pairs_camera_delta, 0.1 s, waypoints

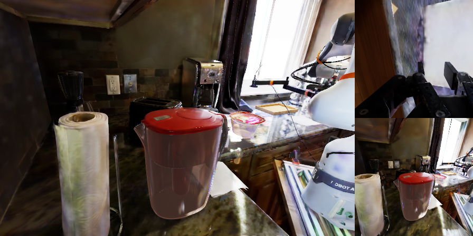R 889 -30 1078, -4 93 37, -32 -36 87, 33. Camera 402, 5 -93 -36

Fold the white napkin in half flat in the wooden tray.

position x=-3 y=+6 z=-2 rotation rx=-0.5 ry=-0.4 rz=+0.0 grip=-1
